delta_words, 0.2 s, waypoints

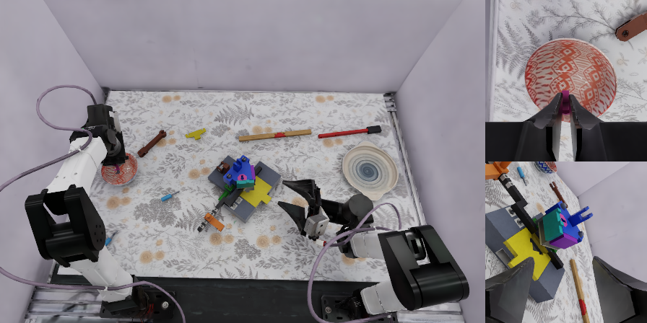R 113 759 284, -98 -1 21, 13 -81 58, 65. L -406 815 418, -29 89 35, 94 20 28, 7. Camera 909, 0 89 46, 100 0 0

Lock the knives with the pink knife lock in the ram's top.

R right 0 tipaway 0 close 1 L right 10 up 40 near 20 tipaway 0 close 7
